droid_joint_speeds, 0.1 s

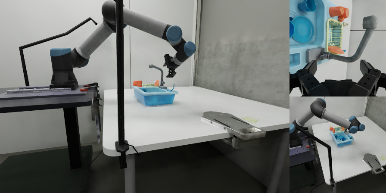R joints -209 -38 60 -66 -46 -236, 707 -42 241, -12 86 -50, -7 50 87, 85. Camera 254 -1027 290, 27 94 -23, 96 -28 1

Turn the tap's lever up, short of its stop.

[0.00, 0.00, 0.00, 0.00, 0.00, 0.00, 0.00]
